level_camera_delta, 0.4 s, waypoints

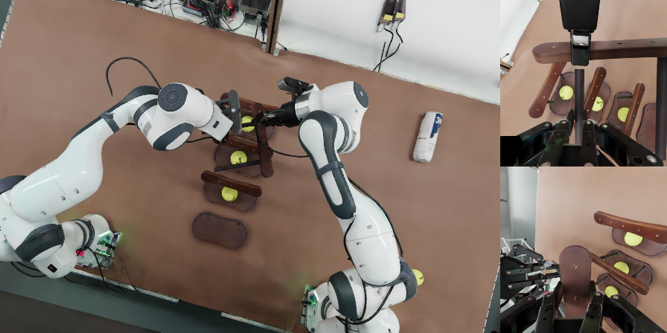R 37 1033 197, -69 72 -7, 72 69 6, 41. L -64 1059 190, 31 95 -2, 9 -5 -99, 14. Camera 1436, 1 100 6, 100 -1 0

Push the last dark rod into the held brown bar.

R500500500500500500460 L495502509503498504486
